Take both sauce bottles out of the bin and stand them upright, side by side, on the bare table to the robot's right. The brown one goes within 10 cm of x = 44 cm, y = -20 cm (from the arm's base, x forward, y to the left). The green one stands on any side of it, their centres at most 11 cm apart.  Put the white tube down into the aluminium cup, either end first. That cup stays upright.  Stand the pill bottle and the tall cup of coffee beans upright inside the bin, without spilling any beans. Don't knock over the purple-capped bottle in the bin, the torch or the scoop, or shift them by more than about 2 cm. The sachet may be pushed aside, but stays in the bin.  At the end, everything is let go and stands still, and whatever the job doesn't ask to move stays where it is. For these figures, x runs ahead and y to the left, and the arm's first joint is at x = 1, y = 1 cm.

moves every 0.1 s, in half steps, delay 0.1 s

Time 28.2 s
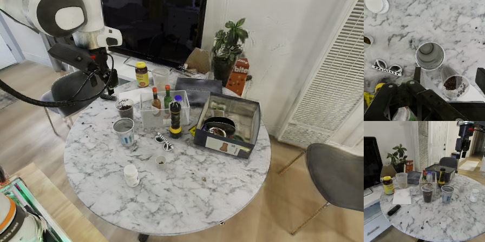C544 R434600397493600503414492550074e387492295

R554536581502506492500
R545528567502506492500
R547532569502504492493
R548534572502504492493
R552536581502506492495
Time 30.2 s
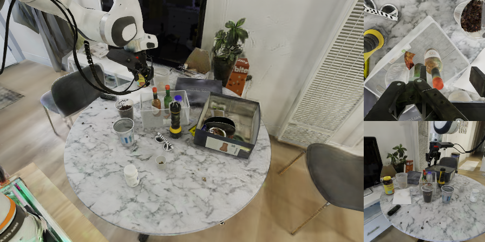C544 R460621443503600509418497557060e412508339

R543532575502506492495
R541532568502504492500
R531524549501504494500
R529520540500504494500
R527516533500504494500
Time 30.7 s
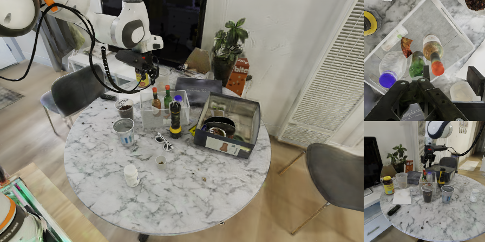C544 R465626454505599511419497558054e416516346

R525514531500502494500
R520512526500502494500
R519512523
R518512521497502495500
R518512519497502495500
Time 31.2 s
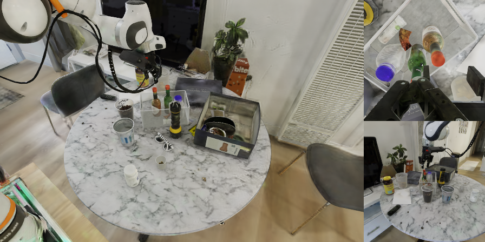C544 R468628459506599512419498559054e417520350

R518512517497504495500
R516510512497504495500
R511508505497502497500
R508506500
R507504498
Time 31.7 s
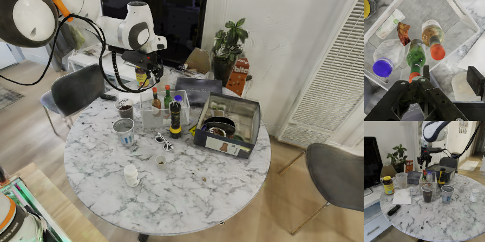C544 R470629462507599513419498559054e418522352

R505502495
R505502495
R505502495
R503502497
hold
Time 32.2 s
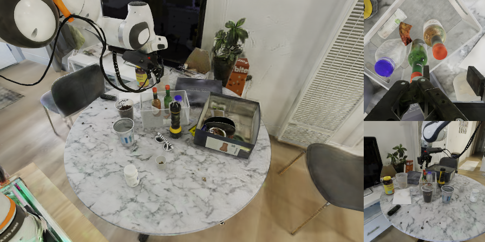C544 R470630462508599512420499559054e418523352

hold
hold
hold
hold
hold
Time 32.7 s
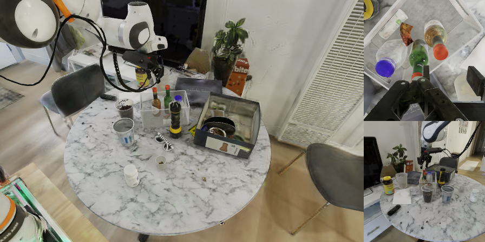C544 R471630462508599511420500560054e418523353

hold
hold
R499520489
R498540477
R497558479
R498564483
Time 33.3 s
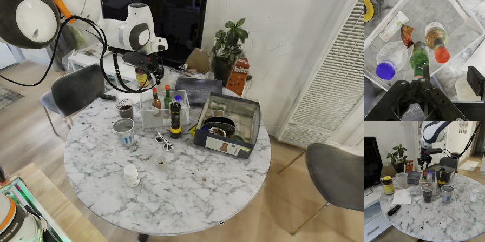C544 R470632460508599510420500560054e418524353

R500560494
R500546498
R500536500
R501526502505500497500
R501522502505500497500
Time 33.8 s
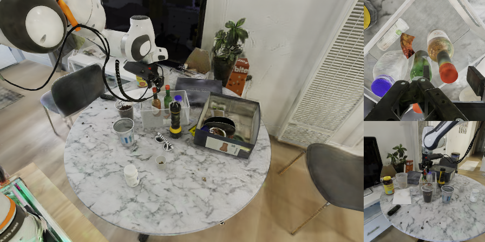C544 R470642459507599509420500560054e420527355

R501522502505500497500
R501522502507500498500
R501522504507500498500
R501522502507500498500
R500516502505500497500
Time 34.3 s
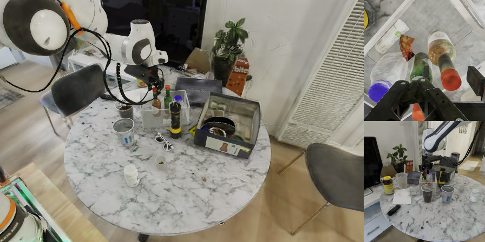C544 R470645459507599509420501560054e420528356

R500510502
R501504502505500497500
R501502504507500498500
R501500504507500498500
hold
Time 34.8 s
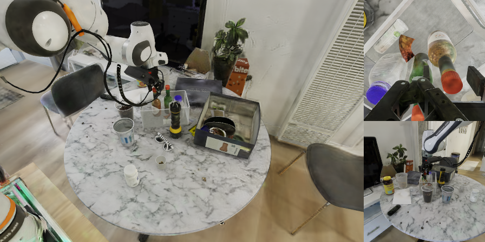C544 R470647459508599509420501560054e420529356

R499502498
R497500495
R499498496
R499494496
R499494496
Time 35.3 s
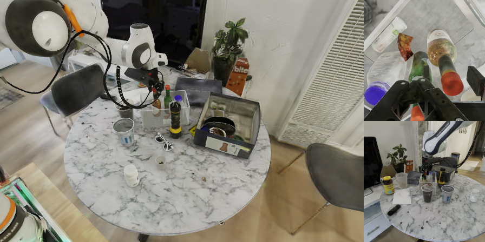C544 R470648459508599511420500560054e420529356

R499492498
R499494498
R499496498
R499498496
hold
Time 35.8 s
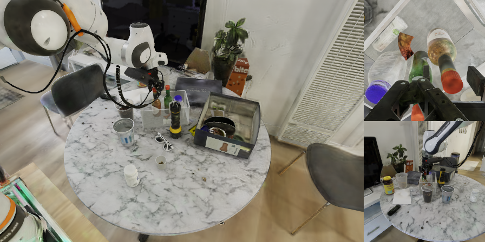C544 R470647459509599511420500560054e420528356

hold
hold
hold
hold
R500500500500500500460
R500500500500500500460
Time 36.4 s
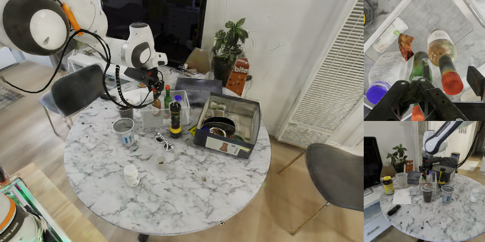C544 R470647459509599511420500560053e420528356

R500500500500500500460
R500500500500500500460
R500500500500500500468
R500500500500500500477
R500500500500500500477
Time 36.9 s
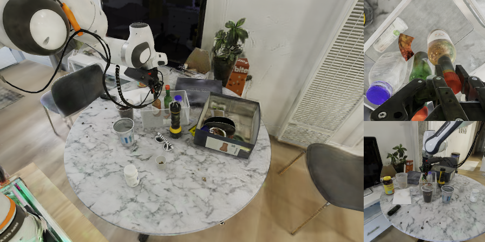C544 R470647459509599511420500560023e420528356

R500500500500500500477
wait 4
R497486495498500501490
R493472488495500503490
R488444483
R485416478
R484388480
R481372477
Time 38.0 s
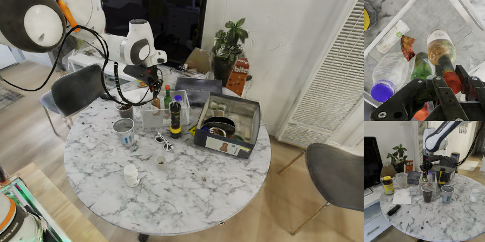C544 R470642457508599510420501560023e419525354

R482354481
R483344484
R488354456499494504490
R493368428499490504490
R504406408503484503490
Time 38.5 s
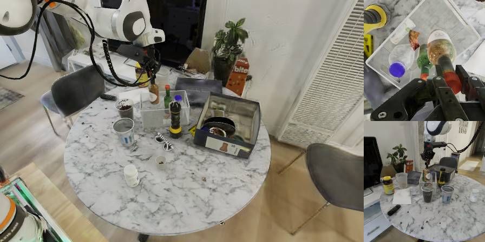C544 R469618453509599509420502560023e415514345

R515436399506482501490
R514460411508482500490
R514476417508482500490
R515484421508482500490
R518486420508482500490
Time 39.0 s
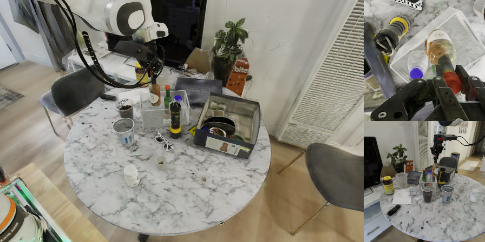C544 R473609436508599510416502553023e411504332

R514484442508484500490
R521486441509484498490
R525490442507484498490
R531494433507484498490
R527492451507486498490
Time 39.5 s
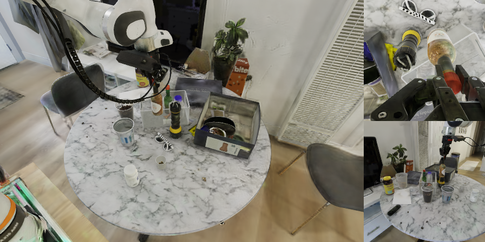C544 R477611421507599510412501547023e409500325

R529494449509486498490
R533496449509484498490
R538498439509484498490
R534494455509486498490
R536494453507486498490
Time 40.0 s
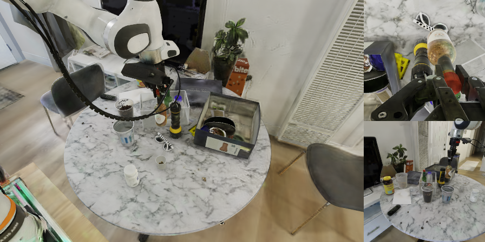C544 R483615407506599510409501541023e409498320

R537496451507486496490
R543498445507484496490
R537494460509486496490
R538494456509486496490
R541496452509486496490
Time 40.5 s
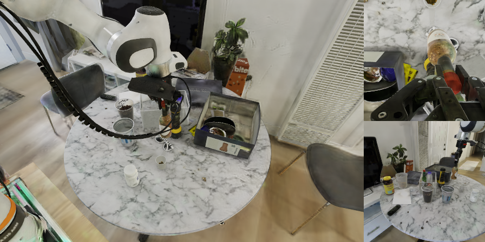C544 R488619394505599511406501535023e409497317

R545498443507484496490
R539494458507486496490
R542496455507486496490
R544498455507486496490
R550504447507484496490
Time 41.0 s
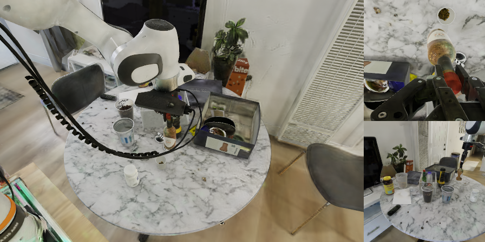C544 R493623382503599511404500528023e410497314

R545498462508486494490
R547508460508486494490
R547516460506484493490
R553526453505484495490
R549522467505486495490
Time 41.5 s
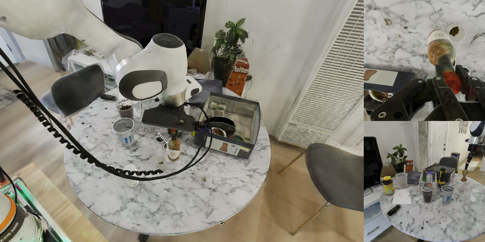C544 R498627369502599512402500522023e412497313

R550536473505486495490
R550548480506486493490
R549556483506486493490
R546548489504488493490
R541544500503492495490
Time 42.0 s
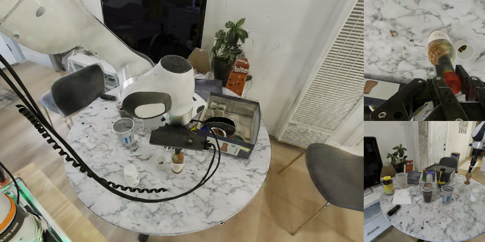C544 R501636360501599512401499515023e416499314

R536538511503494495490
R534532519506496493490
R534528523506496493490
R534520523506496493490
R532516522505496495490
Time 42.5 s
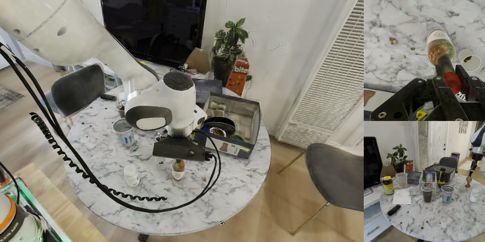C544 R502644358501599512401499514023e421502317

R530512522505496495490
R528510521505496497490
R528510521505496497490
R527510523505496497490
R529504524505496495490
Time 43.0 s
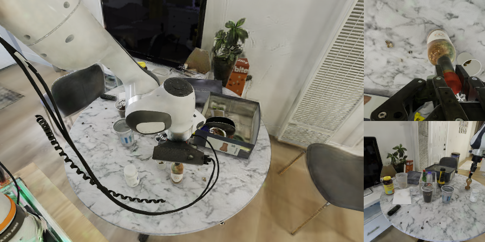C544 R501648358500599512401498513023e423503319

R531500524505496495490
R532498522505496495490
R532498522505496495490
R532498522505496495490
R532498522503496495490
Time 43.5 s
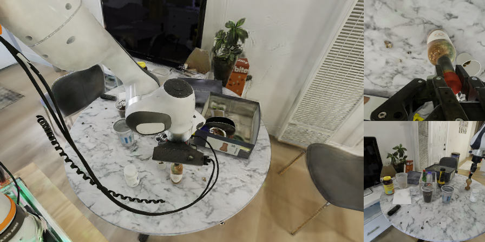C544 R501648358500599512401498513023e424503319

R530498520503498495528
R525498516503498497528
R514500510502500499528
R505502503500500500519
R497506497500500502510
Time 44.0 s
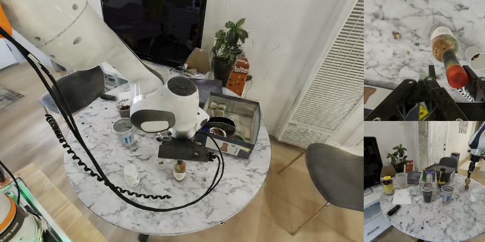C544 R506647361502599514401501512045e425504320

R491508496
R491506496
R493502496
R494500499
R494498499
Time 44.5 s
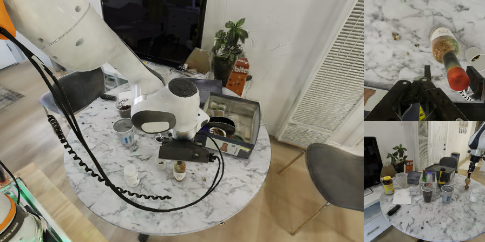C544 R505649361502599514401500512051e426505320

R494498499
R494498499
R494498499
R495498497
R497498497
R496498499
R498496500
R498496500
R498496500
R498496500
R498496500
R498496500
R498496500
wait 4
